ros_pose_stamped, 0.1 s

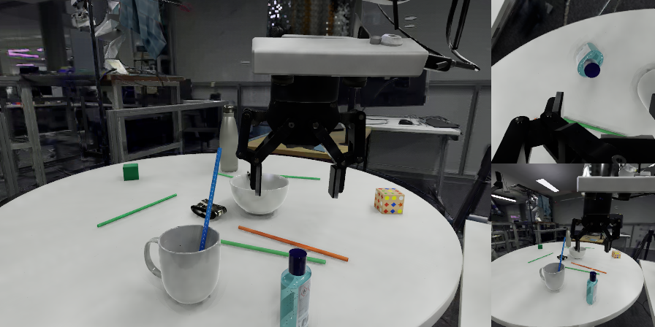R 351 275 190, 3 -1 -100, 82 57 2, 87. Camera 192 595 319, 58 -78 -25, -80 -60 1
pose: {position: {x: 0.3511, y: 0.2753, z: 0.1901}, orientation: {x: 0.463, y: 0.886, z: 0.002, w: 0.014}}
gripper: {position: 0.0870}

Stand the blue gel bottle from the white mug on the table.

pose: {position: {x: 0.3462, y: 0.2753, z: 0.1918}, orientation: {x: 0.455, y: 0.890, z: -0.001, w: -0.002}}
gripper: {position: 0.0873}
